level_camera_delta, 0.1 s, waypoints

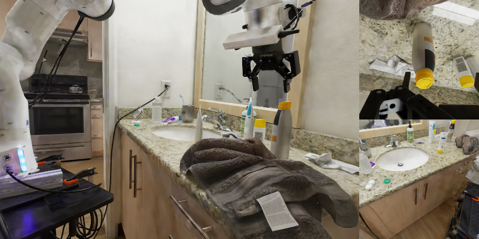R 254 2 614, 28 93 25, -65 -1 76, 86. Camera 224, 1 15 99, 100 -4 0

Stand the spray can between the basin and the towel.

R523506490503505495499
